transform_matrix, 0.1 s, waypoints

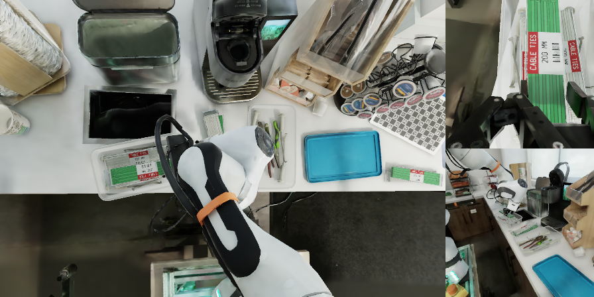R 442 243 102, -15 62 -77, 98 17 -6, 48. Camera 447 205 891, 6 -16 -98, -2 -99 16
matrix: -0.095 0.984 -0.151 0.442 0.767 0.169 0.619 0.243 0.634 -0.057 -0.771 0.102; gripper: 0.048

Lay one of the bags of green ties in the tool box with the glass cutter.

matrix: -0.131 0.977 -0.171 0.438 0.756 0.210 0.620 0.243 0.641 -0.048 -0.766 0.076; gripper: 0.008
